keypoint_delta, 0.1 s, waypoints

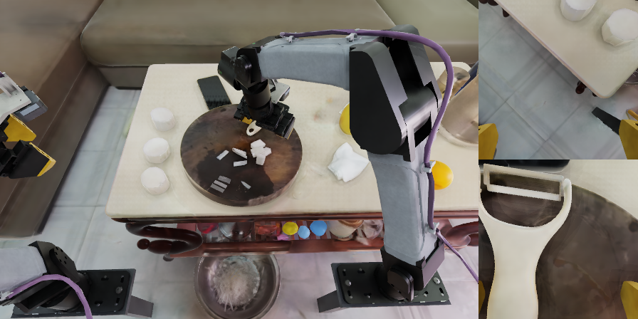R 75 494 462, 23 94 25, 85 -7 -52, 92. L -383 376 292, 33 88 35, 72 0 -69, 85. Camera 549, 0 82 58, 100 -1 0

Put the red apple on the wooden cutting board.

R518444511467488511487509527 L502500499501501498494499503
